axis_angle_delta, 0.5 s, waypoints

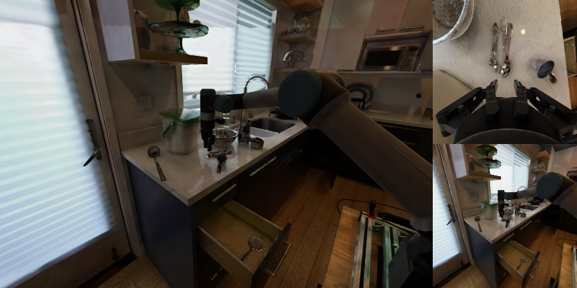R 856 -33 68, 0 0 -100, -94 34 0, 40. Camera 238 585 432, 62 -69 -37, -74 -67 2

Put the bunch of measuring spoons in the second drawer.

position: 0.2 -0.1 -4.6; rotation: -0.07 0.10 -0.99 2.9; gripper: 4.0
